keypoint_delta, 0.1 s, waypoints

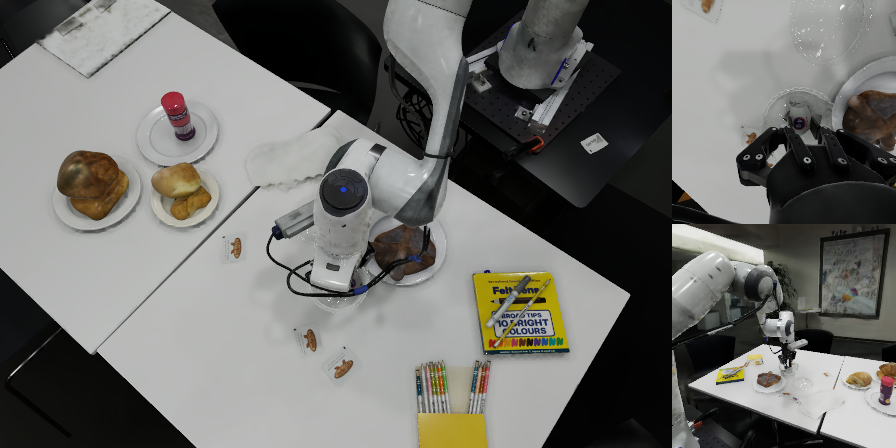R 10 991 385, 0 100 0, 87 0 49, 36. Camera 1037, 0 89 46, 100 0 0

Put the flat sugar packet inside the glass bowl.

R499502501533500516470500480
